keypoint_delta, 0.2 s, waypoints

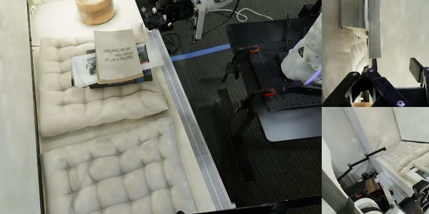R -41 606 678, -90 0 -43, 0 -100 0, 51. Camera 749, 0 88 48, 100 0 0

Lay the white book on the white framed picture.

done
